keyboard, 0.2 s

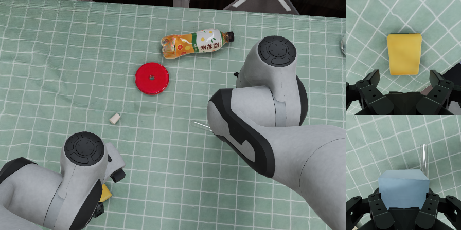R 178 989 306, -2 100 -1, -41 -2 -91, 60. L -222 1010 89, -21 97 -15, 57 -1 -82, 85. Camera 1088, 0 96 28, 100 0 0

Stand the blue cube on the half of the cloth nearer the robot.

R> a14 f1 s13 q1 x40
